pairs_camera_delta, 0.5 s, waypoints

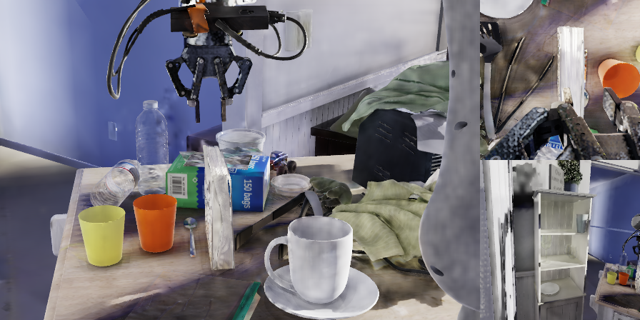R -47 -73 1063, 1 96 29, -99 5 -10, 38. Camera 516, 0 -95 -32

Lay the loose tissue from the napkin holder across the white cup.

position x=+0 y=+67 z=+25 rotation rx=+1.6 ry=-1.2 rz=+0.5 grip=-13
